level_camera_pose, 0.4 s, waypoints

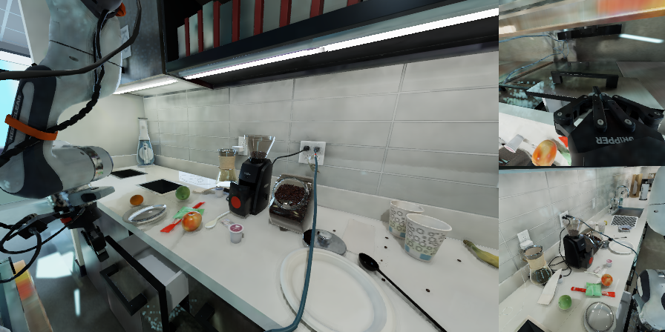R -428 384 407, 30 95 -3, -79 26 55, 0. Camera 355, 1 21 98, 100 -4 0
R393596352530595497421526555000

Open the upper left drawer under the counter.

R405592354527596499419523554000
